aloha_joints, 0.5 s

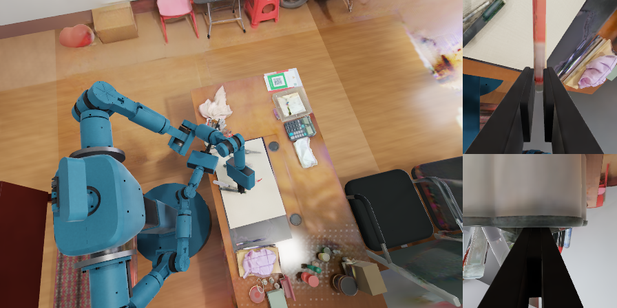R joints 120 -114 9 57 -18 -24 49, 390 277 96, 46 81 -37, -87 49 0, 0. L joints -129 -106 133 -86 -40 99 -91, 488 -5 181, -6 -51 -86, 52 -75 41, 6. Camera 391 -194 1362, 8 30 -95, 97 -24 0
[-2.246, -1.848, 2.317, -1.494, -0.689, 1.721, -1.596, 0.09, 2.097, -1.983, 0.149, 0.987, -0.318, -0.423, 0.854, 0.00]

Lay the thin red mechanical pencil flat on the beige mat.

[-2.263, -1.958, 2.663, -1.111, -0.557, 1.411, -1.158, 0.00, 2.097, -1.983, 0.149, 0.987, -0.318, -0.423, 0.854, 0.00]
